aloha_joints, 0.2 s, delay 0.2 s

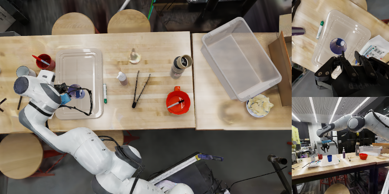R joints 20 46 -6 -56 -3 101 17, 733 198 181, -1 -12 -99, 0 99 -12, 40. Camera 349 -83 1401, 12 -7 -99, -50 -86 0
[0.357, 0.810, -0.099, -0.978, -0.045, 1.771, 0.293, 0.45]

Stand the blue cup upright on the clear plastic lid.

[0.357, 0.810, -0.099, -0.974, -0.045, 1.771, 0.293, 0.45]
